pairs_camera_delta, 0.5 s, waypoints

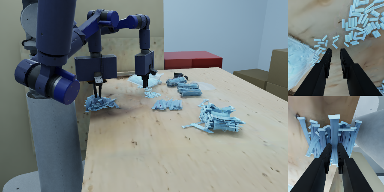R -180 -7 960, -1 93 36, -94 11 -32, 9. L 6 -53 1148, 2 94 33, -32 32 -89, 15. Camera 365, 0 -94 -33

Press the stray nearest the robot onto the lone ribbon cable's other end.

R: position x=-2 y=+7 z=+2 rotation rx=-1.1 ry=+0.1 rz=-0.5 grip=-6 | L: position x=-1 y=+1 z=+0 rotation rx=+0.0 ry=+0.0 rz=-0.1 grip=-1
